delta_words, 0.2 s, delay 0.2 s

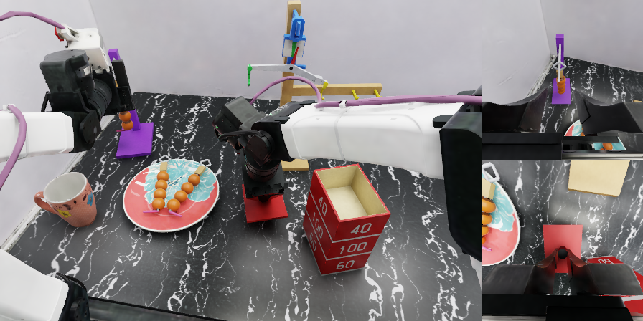R 34 488 426, 1 84 54, 99 -8 9, 20. L -293 345 593, -15 15 98, 99 -1 16, 61. Camera 552, -1 68 73, 100 2 0

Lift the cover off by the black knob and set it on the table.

R left 13 down 35 away 25 tipaway 6 cw 2 tipleft 4 close 20 L open 1
